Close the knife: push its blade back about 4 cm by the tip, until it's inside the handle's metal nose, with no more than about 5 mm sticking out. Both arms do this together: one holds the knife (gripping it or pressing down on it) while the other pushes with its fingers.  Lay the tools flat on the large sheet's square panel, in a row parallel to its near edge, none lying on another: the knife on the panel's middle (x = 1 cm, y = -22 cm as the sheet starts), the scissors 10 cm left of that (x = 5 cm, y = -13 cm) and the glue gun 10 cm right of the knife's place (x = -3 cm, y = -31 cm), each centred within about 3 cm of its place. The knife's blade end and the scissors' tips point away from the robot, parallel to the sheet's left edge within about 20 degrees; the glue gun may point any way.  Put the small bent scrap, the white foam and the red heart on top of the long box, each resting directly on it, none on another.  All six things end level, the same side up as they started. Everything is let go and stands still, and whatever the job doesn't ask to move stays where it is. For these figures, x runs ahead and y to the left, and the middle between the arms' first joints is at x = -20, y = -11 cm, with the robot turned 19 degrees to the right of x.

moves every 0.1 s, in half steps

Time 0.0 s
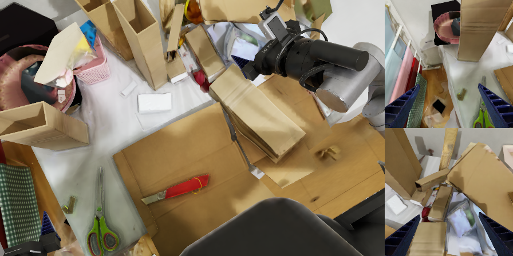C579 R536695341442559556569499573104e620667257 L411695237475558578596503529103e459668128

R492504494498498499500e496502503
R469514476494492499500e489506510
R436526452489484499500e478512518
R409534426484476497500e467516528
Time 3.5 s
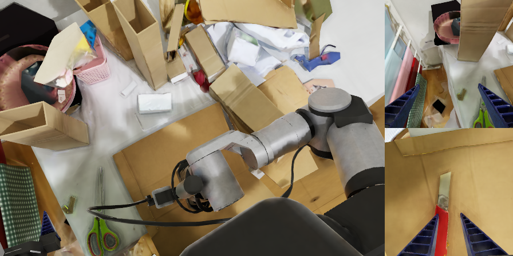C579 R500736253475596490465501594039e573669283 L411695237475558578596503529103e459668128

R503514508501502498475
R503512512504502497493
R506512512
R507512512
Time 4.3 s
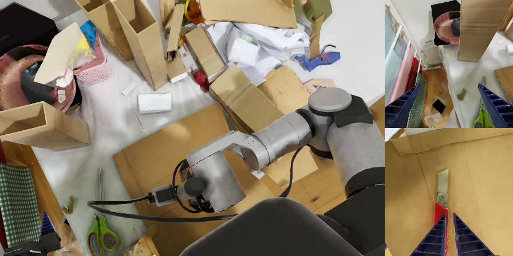C579 R501734254475597493472500596015e573669284 L411695237475558578596503529103e459668128

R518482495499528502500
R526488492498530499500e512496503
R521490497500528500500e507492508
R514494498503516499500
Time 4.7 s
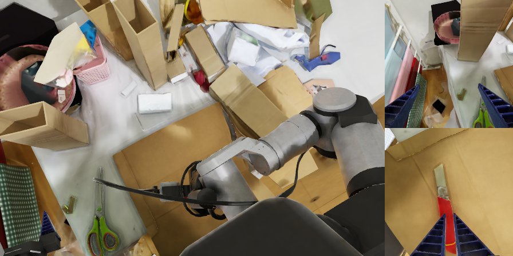C579 R505731253474596498492500600015e575669284 L411695237475558578596503529103e459668128

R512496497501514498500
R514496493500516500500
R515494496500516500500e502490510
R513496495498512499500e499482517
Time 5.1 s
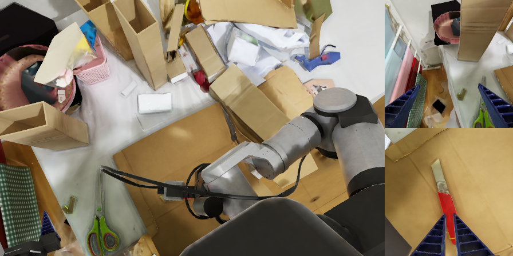C579 R508730252474597501504500600015e576669284 L411695237475558578596503529103e459668128

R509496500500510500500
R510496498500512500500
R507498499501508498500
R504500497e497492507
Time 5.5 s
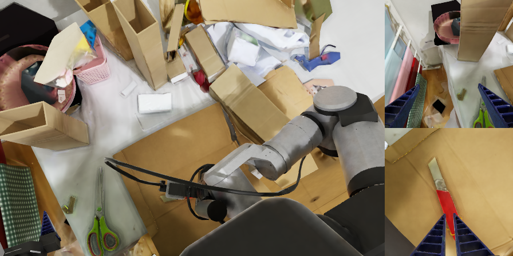C579 R509730252474597503510500600015e576669284 L411695237475558578596503529103e459668128

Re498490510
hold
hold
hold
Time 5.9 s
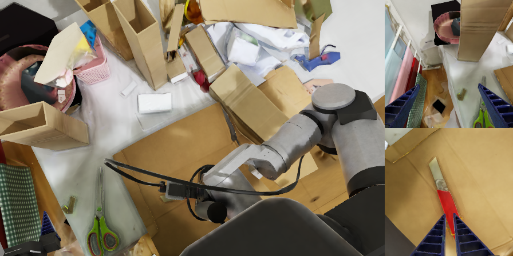C579 R509730251474597503510500600015e576667285 L411695237475558578596503529103e459668128

R507502503500492500535
R514504504500482500535
R521504503500472500523
R524504505500466500506e529462527
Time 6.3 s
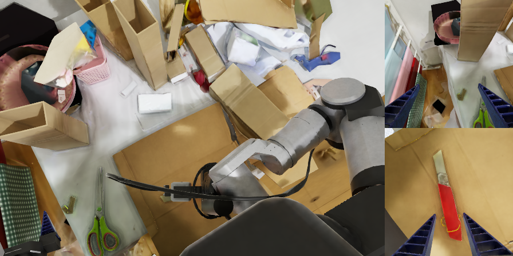C579 R511730252474597499497500600049e579665287 L411695237475558578596503529103e459668128

R522512506500470500500e525466521
R515520505500474500500
R504528500498486499500
R496532500
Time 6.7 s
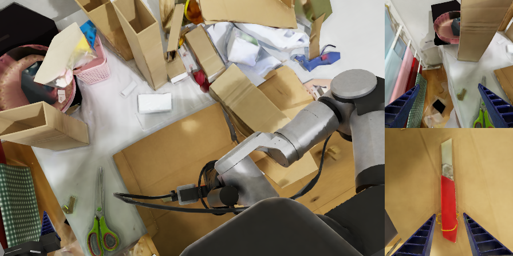C579 R514734253475597494479500598049e583661290 L411695237475558578596503529103e459668128

R495524497
R498518495
R499508497500500500464
R502504496500500500464
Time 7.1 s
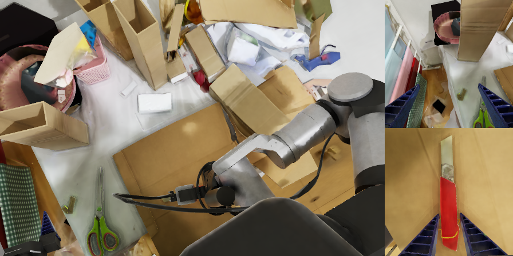C579 R513738253475597494479500598033e582662289 L411695237475558578596503529103e459668128

R501500498500500500477
R501500498500500500487
R501500498500500500487
R501500498500500500487
R496486498500506500490
R495472497500512500490
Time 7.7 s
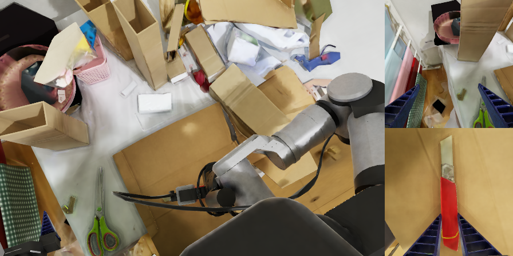C579 R514736252475597495483500598028e582663289 L411695237475558578596503529103e459668128

R485470499499520502490
R480474500501526503490
R480480500502528501490
R482484496500526500490
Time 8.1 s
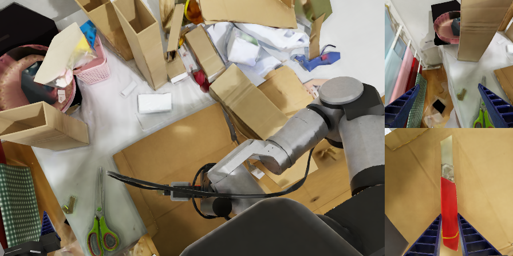C579 R511732252475597500501500600028e578665288 L411695237475558578596503529103e459668128

R485488499499520502490
R488492501499516502490
R495496502502508501490e488492507
R497498501e490488511
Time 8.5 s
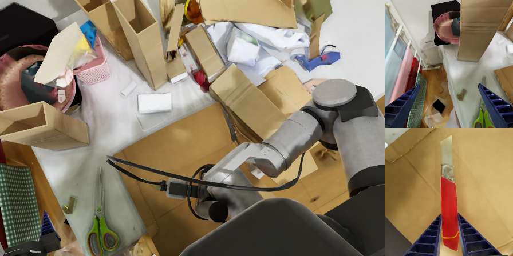C579 R509730251474597503511500599028e575666287 L411695237475558578596503529103e459668128

hold
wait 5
L501502503501500498500e499502502
L507508508502498492500e495504506
L516518517502496481500e490510515
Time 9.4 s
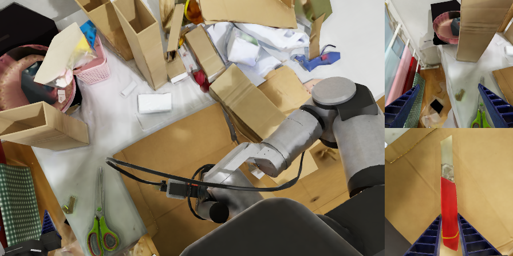C579 R509730252474597503510500599028e575665288 L412696238476558578595499530103e458669129

L524526525501496474500e484516524
L530532534501494465500e481520531
L540536541502492459500e477522535
L549540546499492455500e476522542
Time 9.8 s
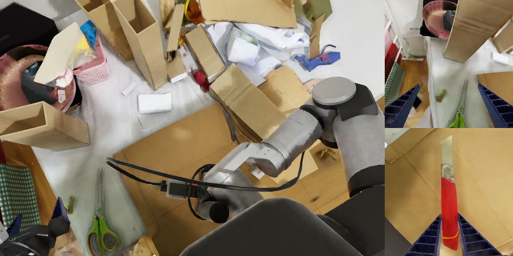C579 R509730252474596503510500599028e575665288 L418702244486562578591477534103e455672134

L559544548495492451500e472522549
L568542552492492447500e470522554
L575542551488494446500e467520560
L579542548483494448500e467518564
